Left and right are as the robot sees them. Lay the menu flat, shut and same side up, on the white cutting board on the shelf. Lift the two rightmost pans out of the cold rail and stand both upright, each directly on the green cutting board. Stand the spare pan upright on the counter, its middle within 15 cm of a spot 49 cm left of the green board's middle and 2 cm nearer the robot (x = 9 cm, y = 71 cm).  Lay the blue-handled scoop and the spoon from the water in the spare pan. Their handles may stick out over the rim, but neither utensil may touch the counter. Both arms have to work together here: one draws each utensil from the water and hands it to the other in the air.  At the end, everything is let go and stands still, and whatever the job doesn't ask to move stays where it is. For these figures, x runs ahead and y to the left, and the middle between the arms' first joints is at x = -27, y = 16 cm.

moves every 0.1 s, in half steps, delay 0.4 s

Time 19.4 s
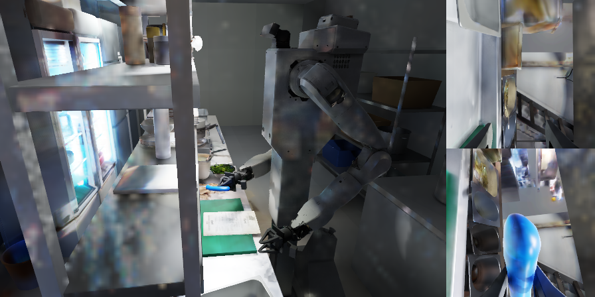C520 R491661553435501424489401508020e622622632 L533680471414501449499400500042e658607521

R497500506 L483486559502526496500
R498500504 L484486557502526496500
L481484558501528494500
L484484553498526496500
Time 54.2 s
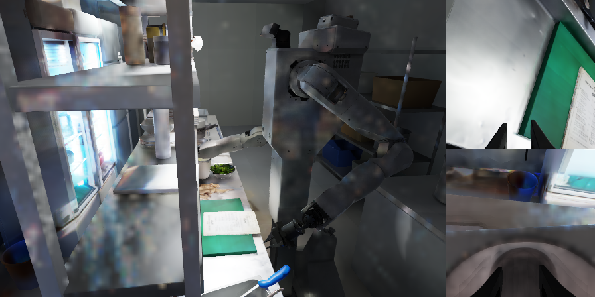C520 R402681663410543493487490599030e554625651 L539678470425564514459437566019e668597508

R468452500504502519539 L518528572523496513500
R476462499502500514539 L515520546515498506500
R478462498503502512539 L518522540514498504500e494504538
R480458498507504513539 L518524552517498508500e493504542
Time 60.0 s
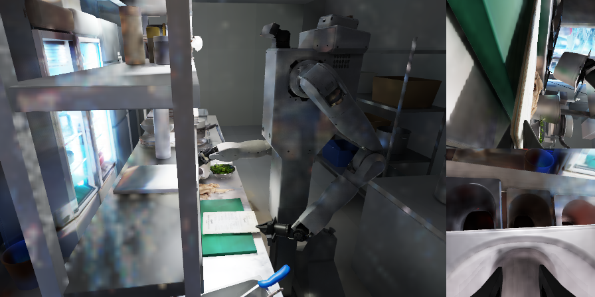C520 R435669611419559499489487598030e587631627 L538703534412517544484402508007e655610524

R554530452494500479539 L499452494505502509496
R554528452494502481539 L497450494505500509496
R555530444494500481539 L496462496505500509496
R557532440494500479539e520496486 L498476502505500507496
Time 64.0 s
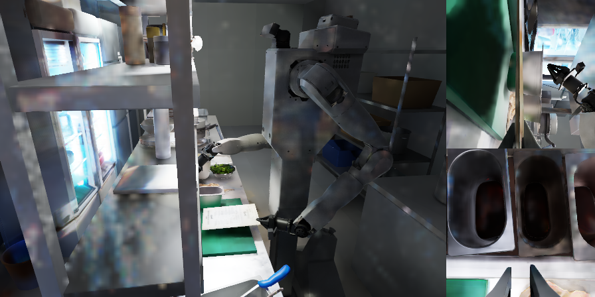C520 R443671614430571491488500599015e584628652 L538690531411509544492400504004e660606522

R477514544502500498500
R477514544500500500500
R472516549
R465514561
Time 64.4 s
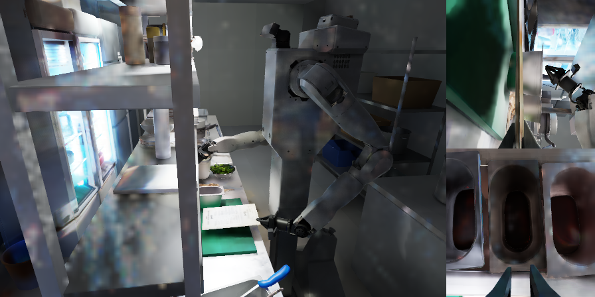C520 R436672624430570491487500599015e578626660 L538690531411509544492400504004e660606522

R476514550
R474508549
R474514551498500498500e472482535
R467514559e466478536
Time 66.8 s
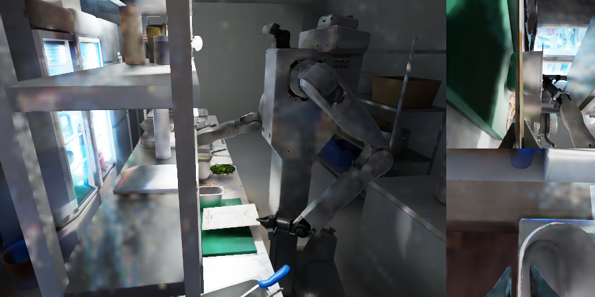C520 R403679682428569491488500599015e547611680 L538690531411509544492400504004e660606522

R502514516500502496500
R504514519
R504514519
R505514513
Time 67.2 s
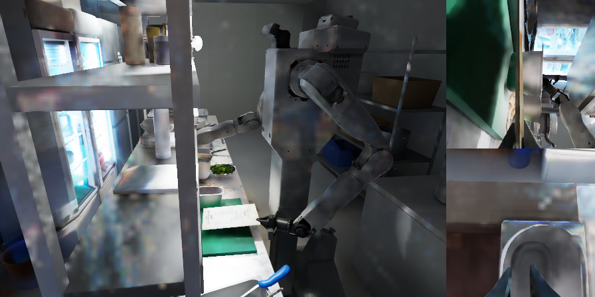C520 R402680687428569491488500599015e544609680 L538690531411509544492400504004e660606522

R507512509
R508510503
R508510503
R510512503
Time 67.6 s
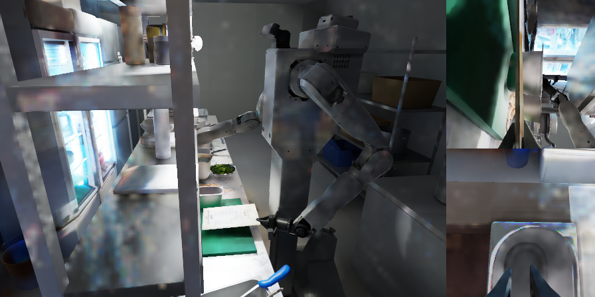C520 R401680689428569492489500599015e543609680 L538690531411509544492400504004e660606522

R510512503
R508510503
R504506502
hold
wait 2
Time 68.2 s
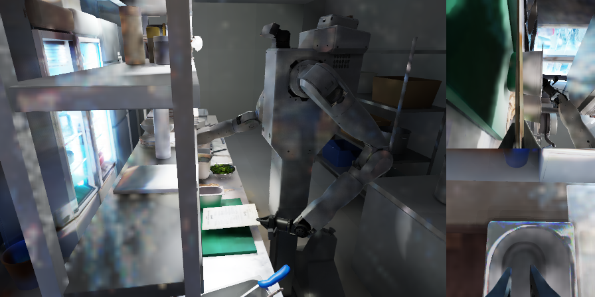C520 R401681690428569492488500599015e542609680 L538690531411509544492400504004e660606522

hold
R492518501498500498500 L504478480500500502496
R483536504498500496500 L508454461502500504496
R483526506 L506458462
R478518496500500500500 L513464459500500504496
R476524495500500498500 L514456461500500504496
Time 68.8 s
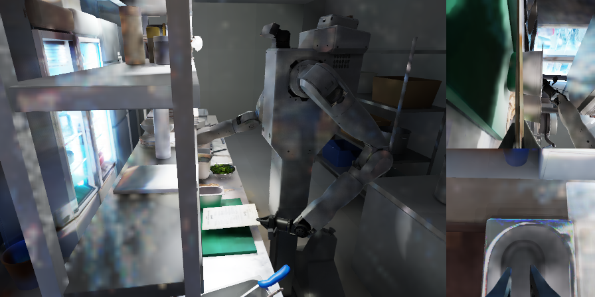C520 R401682690429570492488500599015e541608680 L538690531411508544492400504004e660606521

R478534500 L511442457501498506496
R478528496 L511440451501498506496
R480524496500500498500 L515446451502500504496
R484524496 L515446455501500506496e520480502
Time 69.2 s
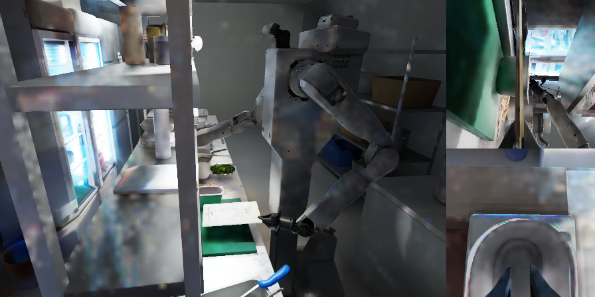C520 R399688692431572492489501599015e535607677 L539681524410505544495400503004e664602518

R484516496 L513444455501500508496e517480510
R487512494 L513444457501498506496
R491514493 L514442465501498506496
R491516493 L514440463501498508496
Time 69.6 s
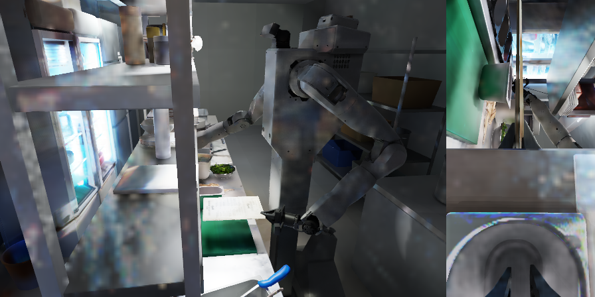C520 R396695693433573492489501599015e527606671 L541669515410500543500400501004e668598516

R491516493 L517442458501498508496e517480510
R489512493 L517444460499500508496e513484513
R489512491 L514440461499498510496
R489512491 L513438469501498510496
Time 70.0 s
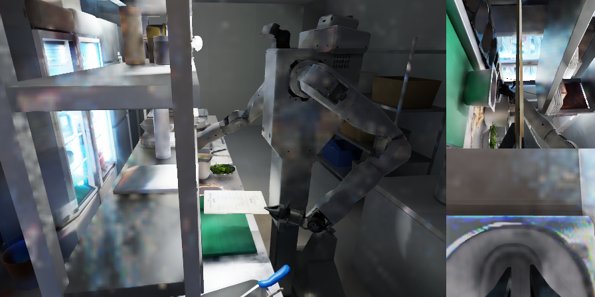C520 R395698693432573493490500599015e521604667 L543658507410495542506400500004e672594516

R489514491 L514438467501498510496
R489504491 L510436461501496512496
R485496488 L508438467501496512496
R491496489 L505438470501496512496
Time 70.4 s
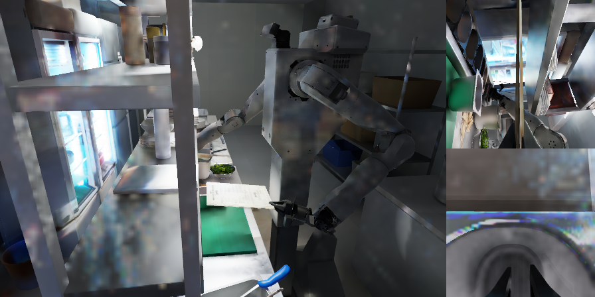C520 R394702693432573493490500599015e514600662 L546646499410489542512401500004e675590517

R498504496500498500540 L496436467498496514496
R502504498500498498540 L486436466498496514496
R500502500500498500540 L481438468499498512496
R498502500500500500538 L467442468499498510496
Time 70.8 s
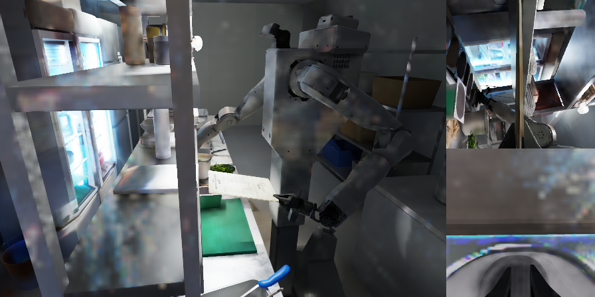C520 R392701692432573493490501599015e506595657 L549633492411482541520402500004e676589521

R500504500500500500538 L455448471499498508496
R500502502500500500538 L451450472499498508496e482522466
R500502502500500500538 L445452474e481524456
R500502502500500500538 L438460475
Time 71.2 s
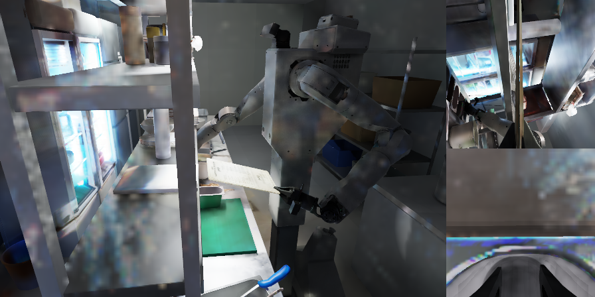C520 R392701692432573492489501599031e506595657 L546621485411474539528404501004e675590522

R500502502500500500538 L436466477498500500496
R498498502502502498538 L432462478498502500496
R502488500502504496538 L459476487e490506449
R502474496507508495538e395400426 L457478485498502498496e493500435
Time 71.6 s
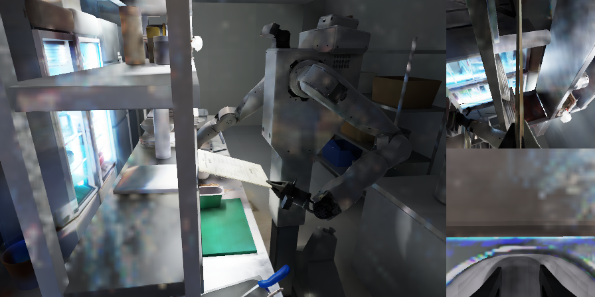C520 R392701692432573492489501599031e505595656 L537612480412472538531405501004e671595517

R509468495509512493538e390386417 L452478483499502494496
R504452486511516491538e399382416 L435480483497502492496
R500500500500500500538 L500500500
R500500500500500500538 L500500500500500500496
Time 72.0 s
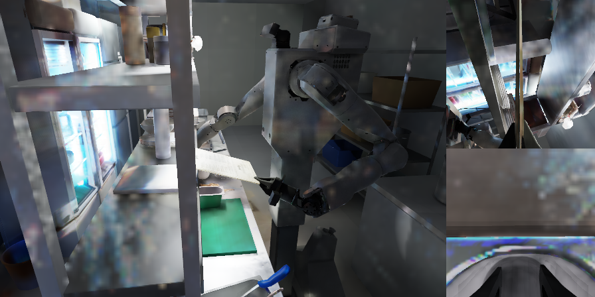C520 R392701692432573493490500599031e503593655 L526607477412472538530405501004e665601510

R496510502500500496538 L500512496503498494496
R496508502500500498538 L491504493
R504510504500500500538e543536529 L494488497
R508508505500500500538 L498496498
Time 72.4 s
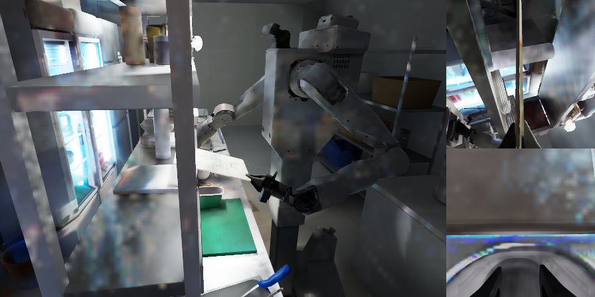C520 R392701692429570493491500600031e500590652 L519604476412475540528404501004e662602503

R506506505500500500538 L498498496
R506506505500500498538 L498498496
R506506503500500498538
R504504500500500498538e508506505
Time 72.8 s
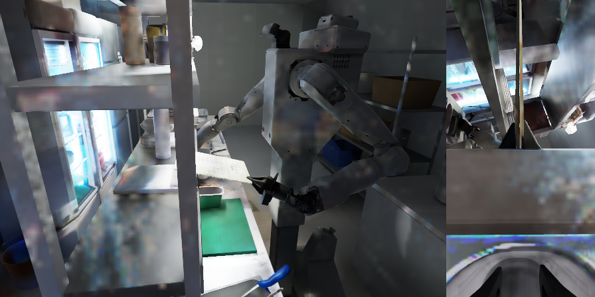C520 R391701692429570493490500600031e506596656 L519606475411477539525403500004e663602504

R502502498500502498538e521514514
R500498498500502496538e536524524
R502490498500502496538e545528531
R502484496500502496538e551530532
R505482494502500498538e547526529
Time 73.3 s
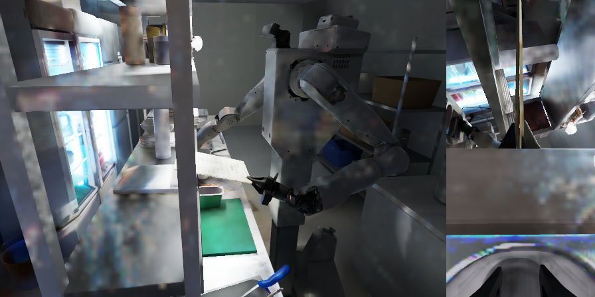C520 R391701692429570493490500600031e507597657 L519606475411477539526403500004e663602504

R498480496500500500538e530514521
R494484497500498500538e511504511
R492486499498500502538
R490486501498500502538
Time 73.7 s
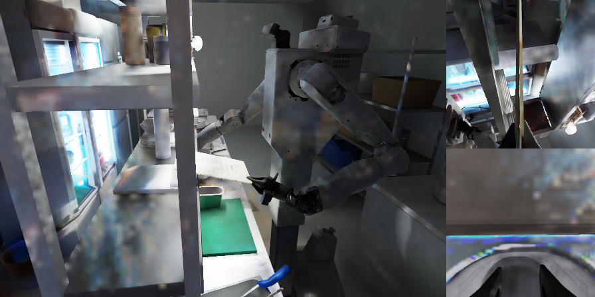C520 R393701692432573496493499600031e515601662 L519606475411477539526403500004e663602504

R490486501498500502538
R488484501498500502538
R490486501498500502538
R494490503498500502538
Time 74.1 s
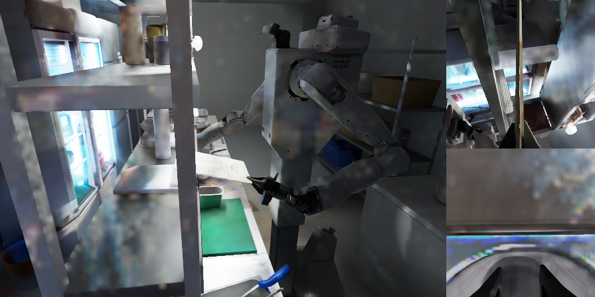C520 R393700691433574496492498600031e519604664 L519606475411477539526403500004e663602504

R494492501500500502538
R494494499500500502538
R496496498500500500538
R496496498500500500538
R496498498500500502538
R498498498500500502538
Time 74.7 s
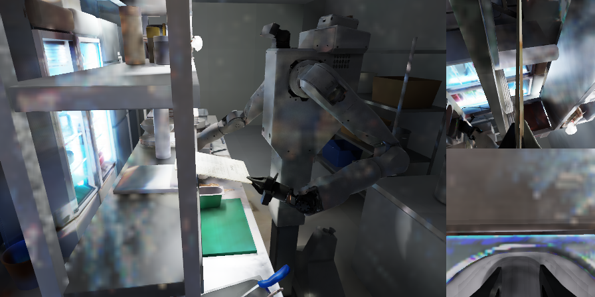C520 R393700691433574496492498600031e519603665 L519606475411477539526403500004e663602504

R498498498500500500538
R498500498500500500538
R498498498500500500538
R498498498500500500538
R500500498500500500538
R500500500500500500538
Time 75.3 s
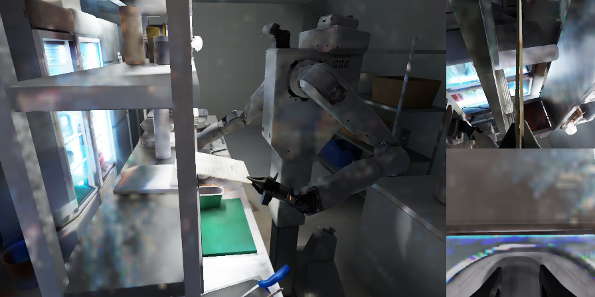C520 R393700692433574496492498600031e519603665 L519606475411477539526403500004e663602504

R500500500500500500538
R505486494502508496538 L475490493500500496496
R509474489507516491538 L449478486499502494496
R510472479509516493538 L431468486498504496496e465508414
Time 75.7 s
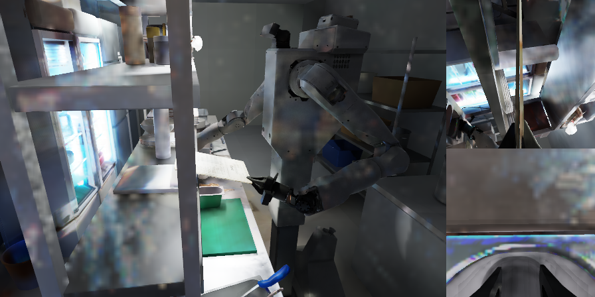C520 R393700691433574496492498600031e519604665 L519606475411477539526403500004e662602503

R510480479513516495538 L427464486498506496496e465500398
R508486479510514497538 L435478489499506492496e468494406
R505492468508516499538 L437488491497506488496
R504496462510518501538 L431484488499504490496
R505500458508514501538 L439488491499504492496
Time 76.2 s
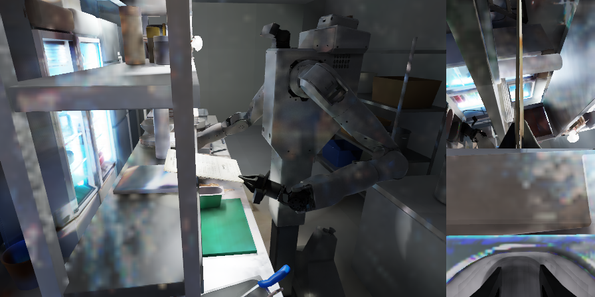C520 R395695690437577508503492600031e525607666 L510602471410480538521402500004e657604496

R507504456508512503538 L437488489501504492496e451498432
R506502466511516505538 L431492486501504490496e446496426
R505500474511514505538 L437496489497504490496
R503490470515514508538 L439498489497502492496
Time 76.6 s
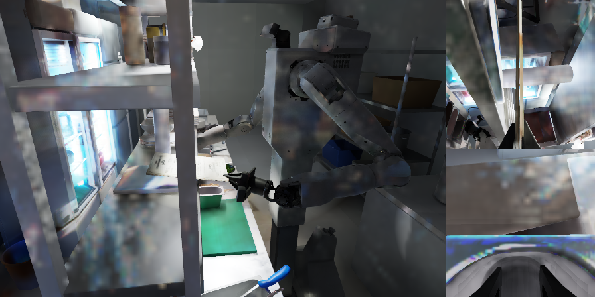C520 R396693687439576523516483597031e529611663 L497600469409488541513401500004e650604480

R501478472521516510538 L437504491501502492496
R501464472523512509538 L458506493
R501458472521508506538 L485498494
R507452475521502506538 L500492498
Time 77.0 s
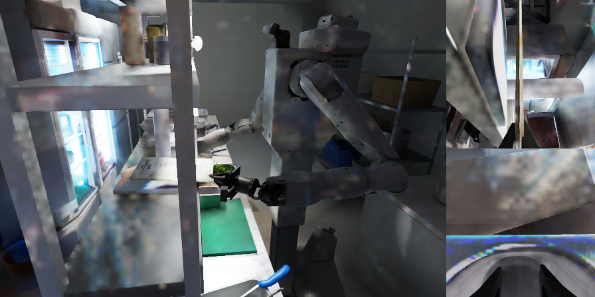C520 R397693681440572535527477594031e531615656 L484599466410495542506400499004e640604468

R513452477520500504538 L504502504
R520456480518500502538 L502502504
R523460478518498502538 L502502504
R526462469518496502538
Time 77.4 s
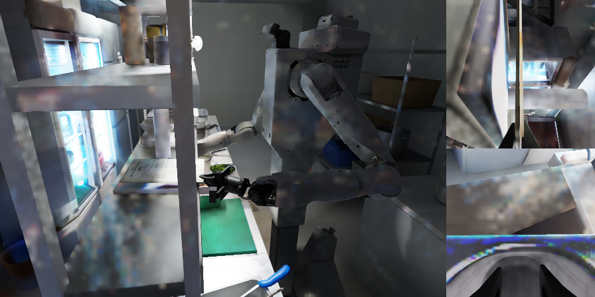C520 R397686676440562550536465586031e533618651 L477600465410497543503400499004e633606464

R530464465518496502538
R532464463518498500538e541520478 Le497508510
R530468461516498500538e538522470 Le497508510
R526472463512498501538
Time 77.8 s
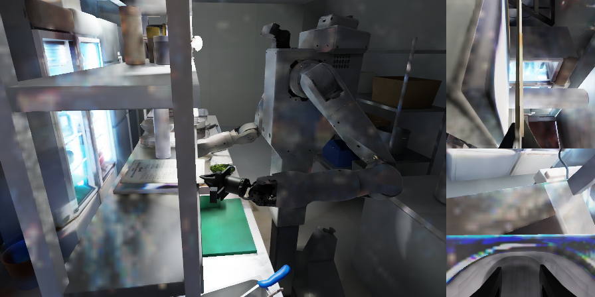C520 R401677672439555557537456582031e539620650 L478600465410497543503400499004e633605464

R515486471506496501538
R512486481508498501538
R513484491510500501538e518512468
R511480487510500503538e518512462
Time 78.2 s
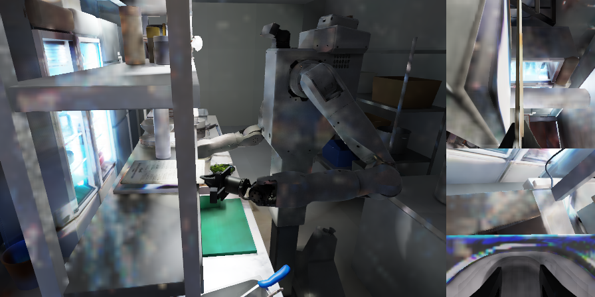C520 R406670666437548561536448577031e546623648 L478601465410498543502400499004e633606465

R512488479506502501538
R509496471502498498538
R508490485506498501538
R507484491508500503538e513508471
